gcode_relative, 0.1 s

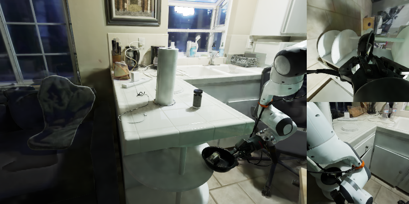R 396 -261 -259, 60 63 -48, 33 35 88, 30. Camera 295 575 341, 58 -72 -38, -78 -63 1

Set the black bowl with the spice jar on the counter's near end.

G91 G1 X0.0 Y0.0 Z0.0 A0.0 B0.0 C-0.2 S0.4
